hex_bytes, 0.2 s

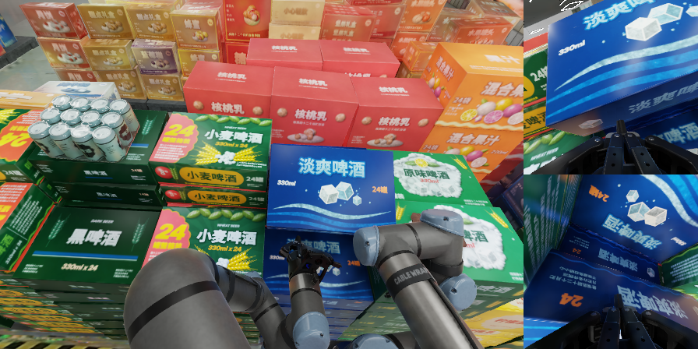R 329 737 407, -26 63 73, -90 11 -42, 0. L 131 744 401, 4 38 92, 93 32 -17, 0. Camera 1857, 2 74 67, 100 -2 0

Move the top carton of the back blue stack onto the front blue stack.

800800800800800800FED8077FC81C800800800FFF
